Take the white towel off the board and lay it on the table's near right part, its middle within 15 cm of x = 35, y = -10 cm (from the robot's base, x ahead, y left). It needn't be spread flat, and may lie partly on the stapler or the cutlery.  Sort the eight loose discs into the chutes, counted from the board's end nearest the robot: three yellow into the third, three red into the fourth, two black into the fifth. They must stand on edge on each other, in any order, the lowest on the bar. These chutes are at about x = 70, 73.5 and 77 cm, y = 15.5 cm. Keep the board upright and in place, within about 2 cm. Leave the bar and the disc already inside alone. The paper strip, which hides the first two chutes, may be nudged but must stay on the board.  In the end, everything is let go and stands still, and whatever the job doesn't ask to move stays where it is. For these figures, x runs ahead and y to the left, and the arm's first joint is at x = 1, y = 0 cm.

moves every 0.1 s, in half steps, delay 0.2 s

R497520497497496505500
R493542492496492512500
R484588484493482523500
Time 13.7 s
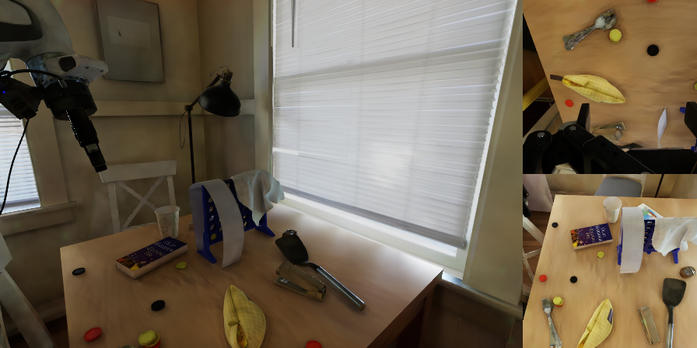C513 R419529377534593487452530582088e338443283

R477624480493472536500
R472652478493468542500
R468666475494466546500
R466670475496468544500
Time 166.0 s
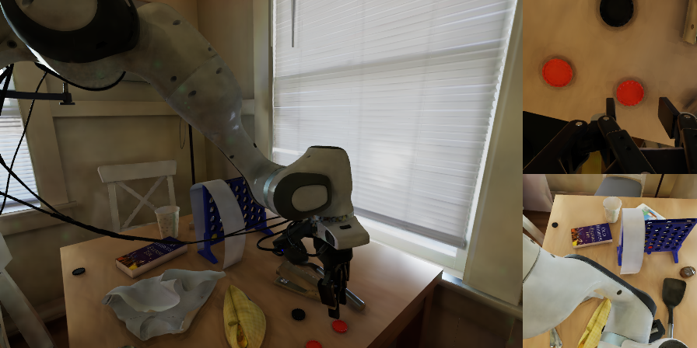C513 R539605370509599494555500584045e439475343

R499510498
R499522498
R499538496
R501552497
R506550500
R511544503
R515532506
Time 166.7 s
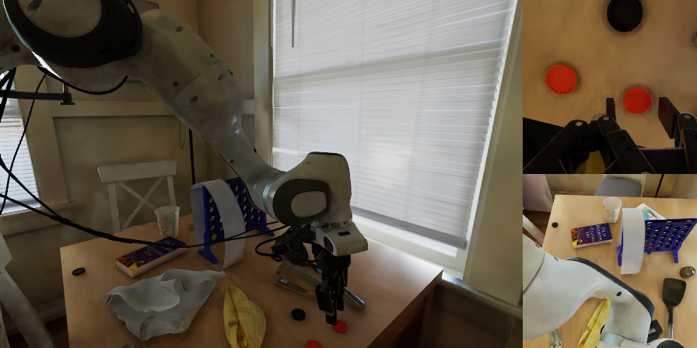C513 R537609369507599492555503584045e439477343

R517522507505500496500
R517514507505500496500
R515510508505500496500
R513508508505500496500
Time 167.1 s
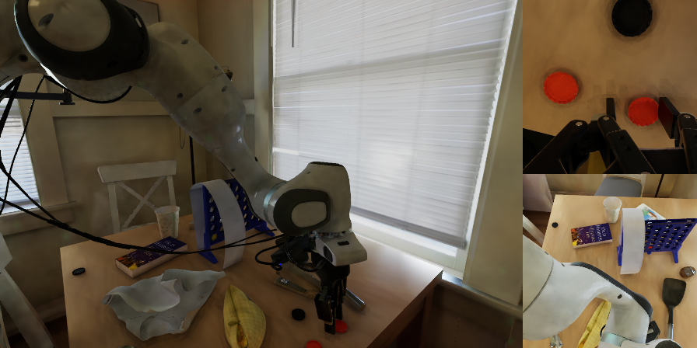C513 R537613368506599492555504584045e440480344

R511508509505500496500
R509506509505500496500
R509506508505500496500
R509506508505500496500
R508506504
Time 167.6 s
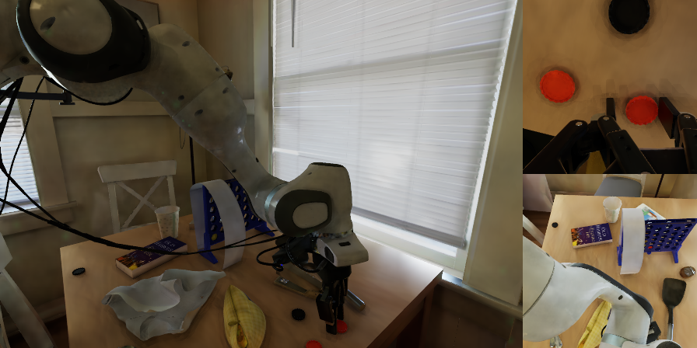C513 R538613369507599492555503584045e441481344

R505504503
hold
hold
hold
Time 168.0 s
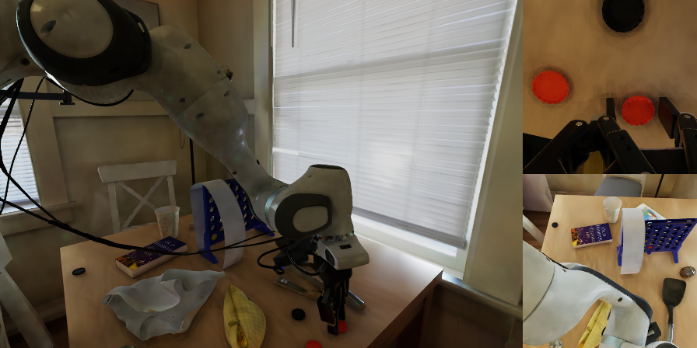C513 R539614369508599494555501584045e441481343

hold
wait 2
R499500498500498500460
R499500498500498500460
R499500498500498500460
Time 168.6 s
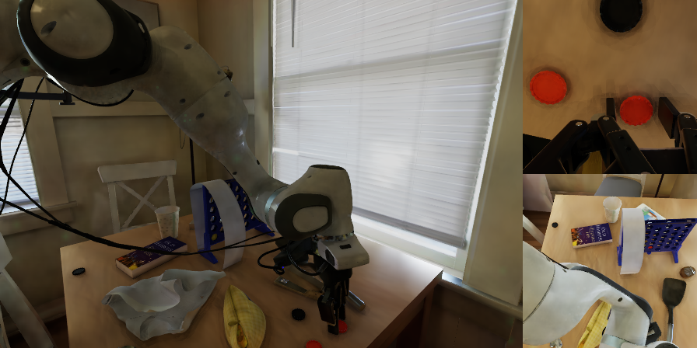C513 R539614370508599494555500584042e441481343

R499500498500498500469
R499500498500498500470
R499500498500498500470
R499500498500500500470
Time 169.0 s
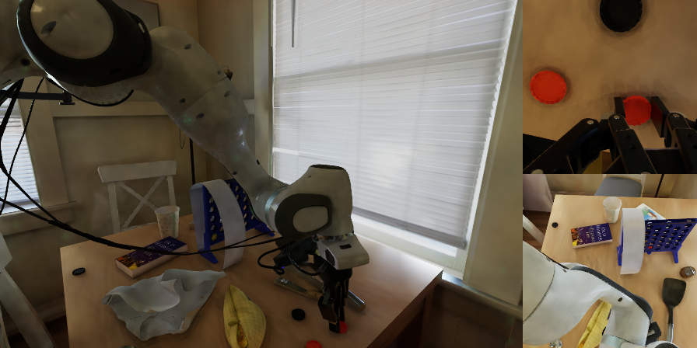C513 R539614370508599494555500584030e441481343

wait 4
R497474499
R497448499
R491400509504500505490
R479356520508502510490
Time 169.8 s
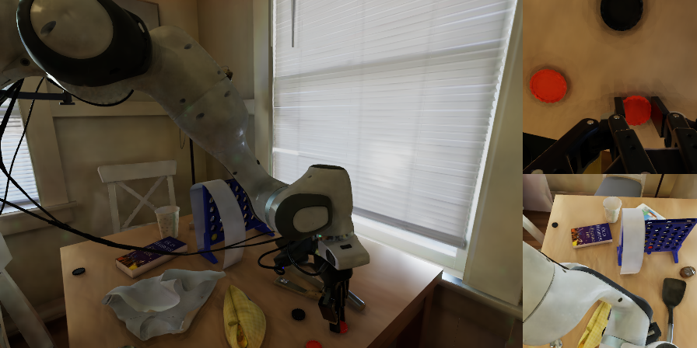C513 R539613370509599494554500584030e441480342

R446354547521504525490
R416366577532506540490
R395392596542508549490
R391412604545508552490
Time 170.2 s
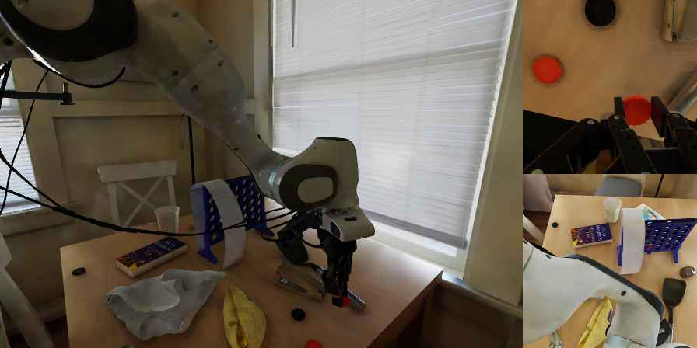C513 R538596376503600502556496583030e439473339

R397422608547506554490
R402426611547506554490
R407426613546506554490
R412422616546506554490
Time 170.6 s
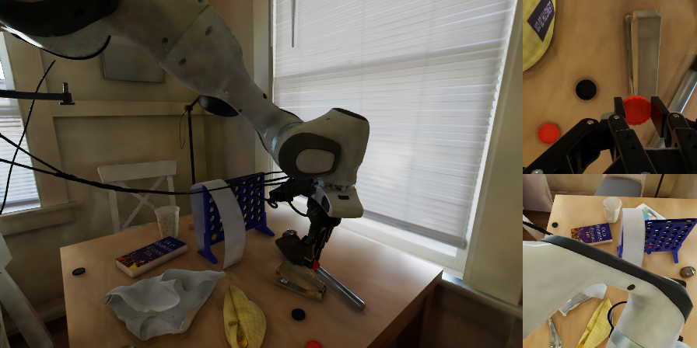C513 R524584392480595525561492579030e438467333

R415422619546506554490
R420424621546506556490
R424426620544504557490
R430426620544504557490
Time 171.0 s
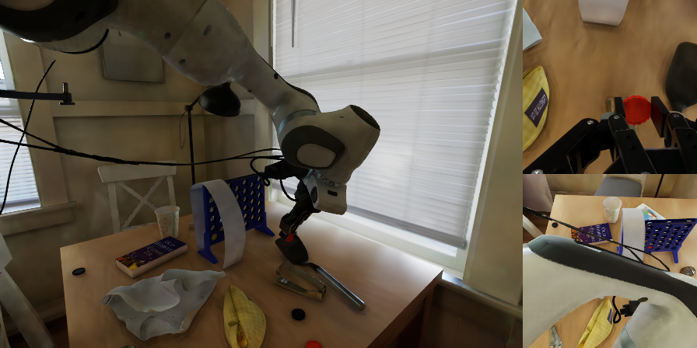C513 R511573409459579546566490575030e440469330

R435424621543504559490
R439420621542506562490
R446416621540504563490
R452414621538502563490
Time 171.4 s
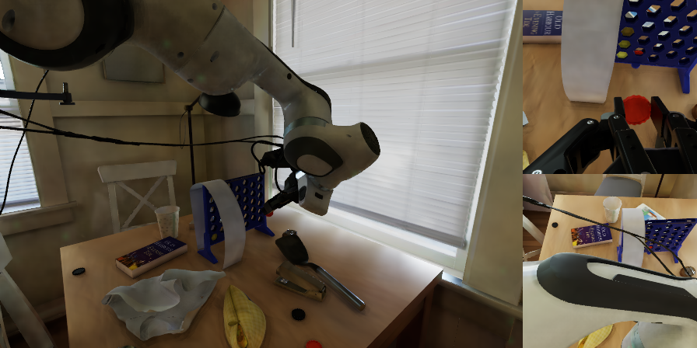C513 R500563426443553562569491572030e444475330

R461420610534500556490
R469428597530500551490
R480444572522500541490
R485454551516498535490
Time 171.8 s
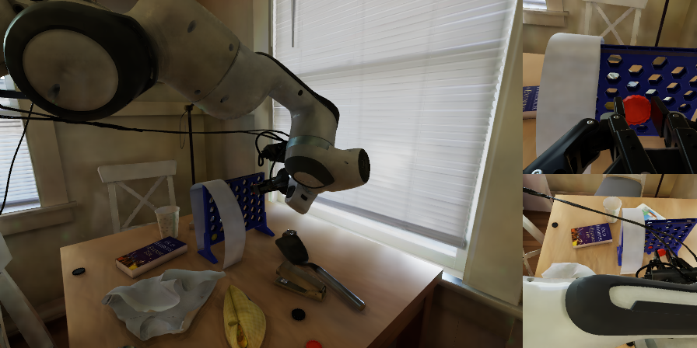C513 R492552443434525570572495569030e448485331

R492468528508498525490
R497476516504496518490
R496480508500496513490
R496482506499496511490
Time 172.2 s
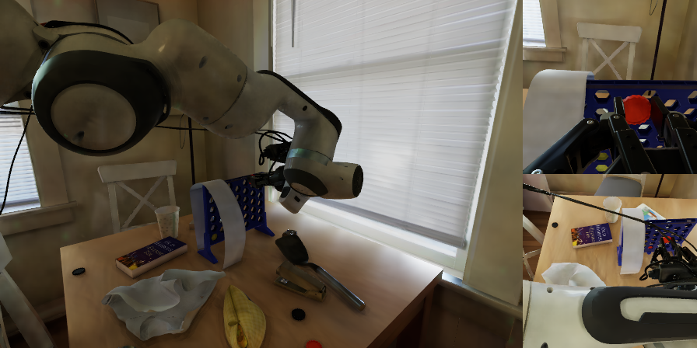C513 R491549449432513572573497569030e449491332

R493484504499496511490
R493486504497496511490
R494490506499498509490
R496496506
